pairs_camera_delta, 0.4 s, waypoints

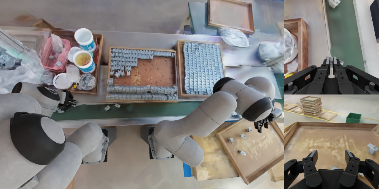R 866 246 909, 35 87 34, -88 43 -20, 58. L -454 53 843, 23 23 95, -8 97 -22, 6. Camera 960, 10 -24 -96

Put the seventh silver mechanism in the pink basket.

R: position x=+0 y=+0 z=+0 rotation rx=+0.0 ry=+0.1 rz=+0.0 grip=-1 | L: position x=-52 y=-109 z=-50 rotation rx=+0.6 ry=-8.0 rz=-30.9 grip=-6
